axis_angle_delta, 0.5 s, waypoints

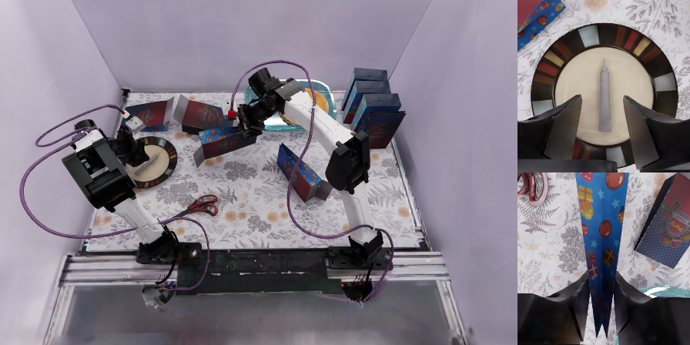R 355 86 190, -8 71 -70, 93 30 20, 25. L 337 444 79, 59 -45 -66, -61 -79 -1, 54. Camera -220 27 942, 49 0 -87, 2 -100 1

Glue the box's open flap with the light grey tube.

right position: -0.1 0.1 -1.9; rotation: -0.32 0.83 0.46 2.8; gripper: 0.0
left gripper: 5.4
